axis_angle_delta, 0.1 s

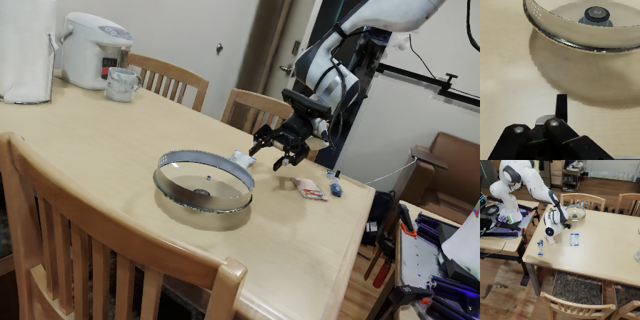R 495 -1 82, 20 84 -50, 98 -22 3, 72. Camera 295 729 363, 31 -88 -37, -87 -42 27

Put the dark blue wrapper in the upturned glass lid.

position: -4.1 -5.3 4.7; rotation: -0.93 0.03 0.38 12.4; gripper: 6.2
